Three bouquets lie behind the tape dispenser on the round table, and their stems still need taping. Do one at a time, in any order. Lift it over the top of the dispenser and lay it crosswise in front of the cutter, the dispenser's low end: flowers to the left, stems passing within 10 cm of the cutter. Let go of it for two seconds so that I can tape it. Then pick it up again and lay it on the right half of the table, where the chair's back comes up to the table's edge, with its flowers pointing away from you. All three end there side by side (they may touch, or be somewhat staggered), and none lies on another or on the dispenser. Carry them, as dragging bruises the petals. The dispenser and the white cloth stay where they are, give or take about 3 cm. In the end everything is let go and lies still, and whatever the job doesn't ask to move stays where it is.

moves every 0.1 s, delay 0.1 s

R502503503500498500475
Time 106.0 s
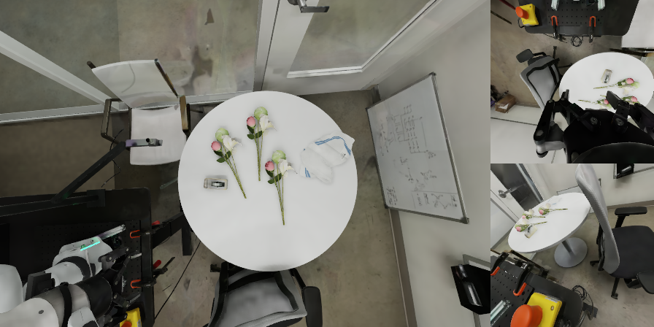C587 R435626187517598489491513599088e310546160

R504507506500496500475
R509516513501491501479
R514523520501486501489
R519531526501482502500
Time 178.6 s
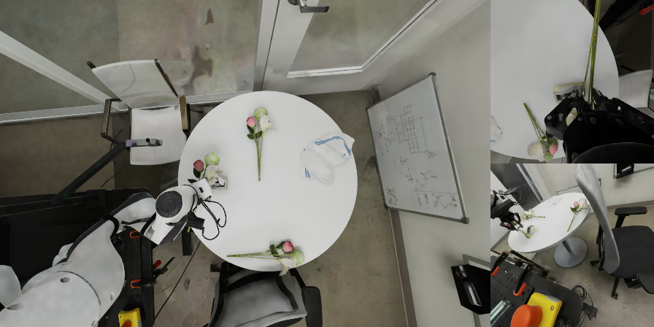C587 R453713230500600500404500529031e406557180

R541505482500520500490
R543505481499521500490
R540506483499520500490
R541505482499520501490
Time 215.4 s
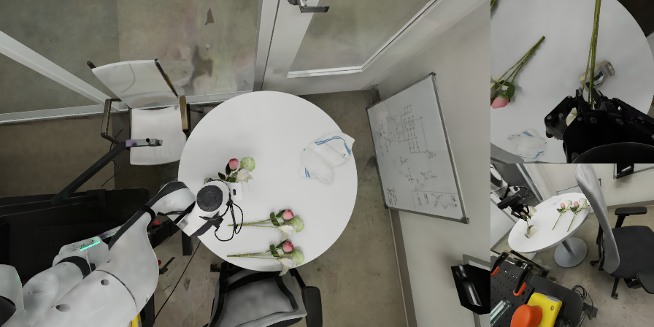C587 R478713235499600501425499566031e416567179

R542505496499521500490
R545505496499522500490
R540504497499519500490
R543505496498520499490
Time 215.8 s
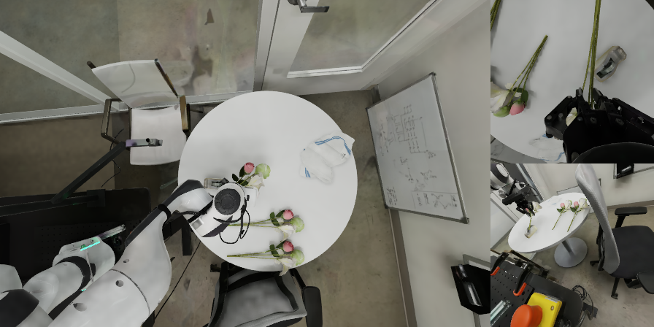C587 R492713233499600501441498580031e419572179

R546505496498522499490
R541505497498520499490
R544505497498521499490
R546505497498522499490
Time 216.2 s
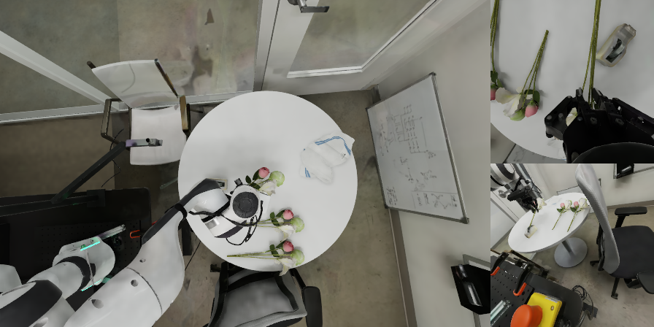C587 R501712232499600502455498589031e422577180

R541505498498519499490
R544508497498520499490
R547513497497522499490
R537512498497517499490
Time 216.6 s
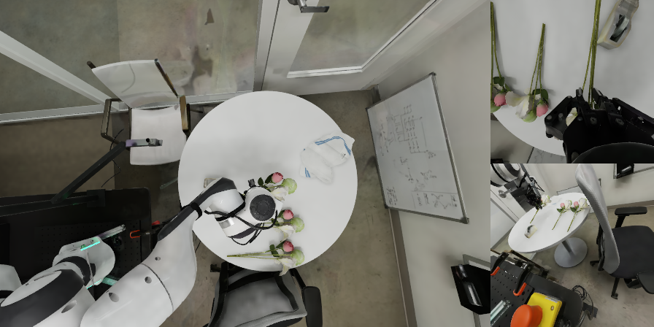C587 R512713231499600502472497596031e425584181

R532524499497514499490
R528534499497512499490
R522541498497509498490
R517543498497507498490
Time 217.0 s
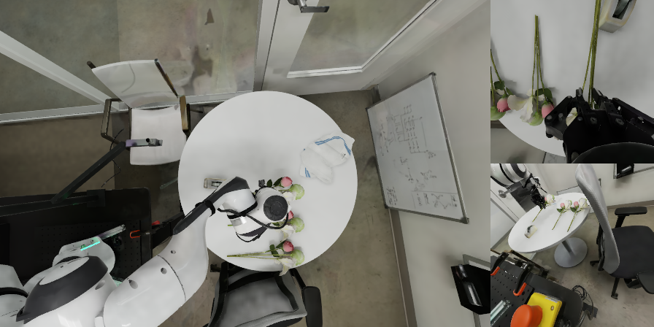C587 R520718230498600502485498599031e428594183

R512539499497505498490
R511527500498504498490
R511520501498503497490
R510516500498502497490
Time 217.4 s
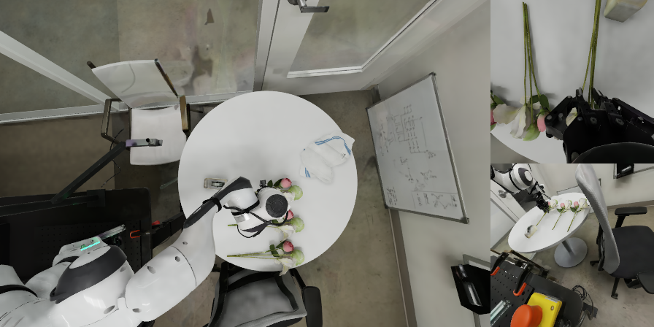C587 R521729229497600502488498599031e430603184

R509515500497502497490
R508514500497502497490
R507512499497502497490
R507512499497502497490
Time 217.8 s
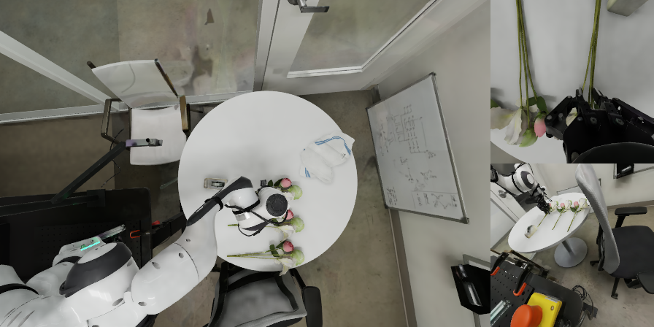C587 R522732230497600502488497599031e431607184

R507511498497502497490
R508512498497502497490
R507511498497502497490
R507509498497502497490
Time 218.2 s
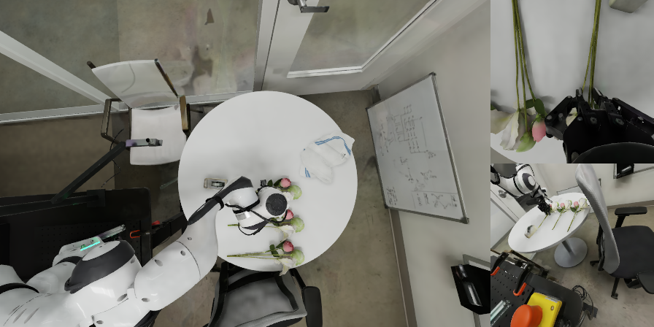C587 R522735230497600502489497599031e431610185

R507506498497501497490
R507504498497501496490
R506504498497501497490
R506504498497501497490
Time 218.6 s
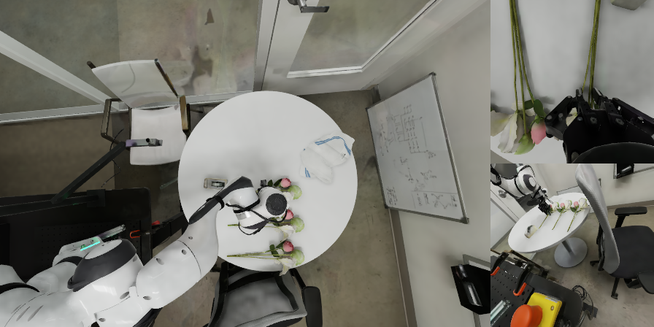C587 R522736229497600502489498599031e431611185

R505503499498501497490
R504503500499501497490
R503502500
hold
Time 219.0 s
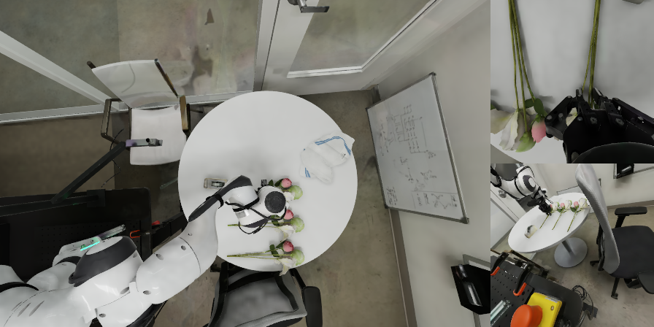C587 R524737229499600500489500599031e430612186

hold
hold
hold
hold
R499499500500500500530
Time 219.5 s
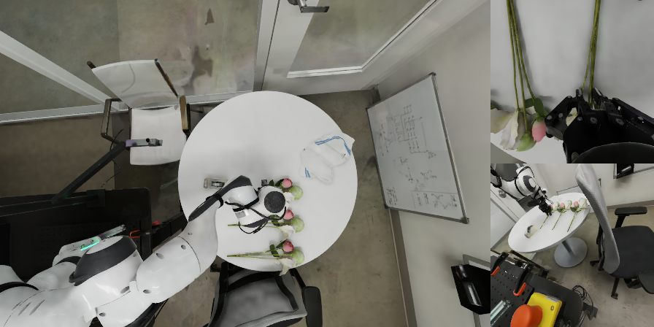C587 R524737229500600500490500599031e430612186

R499498499500500500530
R499498499500500501530
R498497499500500501521
R498486499500500501512
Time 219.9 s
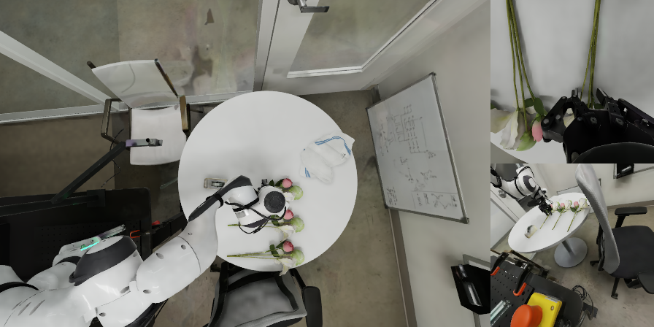C587 R524737229501600500490500599054e430612186

R498476499
R498453499
R496434498
R491421497
